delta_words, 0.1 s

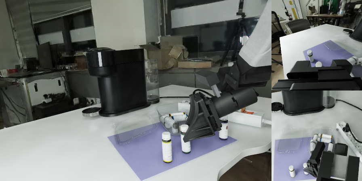R 118 245 455, -93 37 3, 4 2 100, 20. Camera 294, -2 22 97, 100 9 0

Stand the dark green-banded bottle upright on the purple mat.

R left 2 down 8 near 2 tipaway 1 ccw 1 tipleft 1 close 11
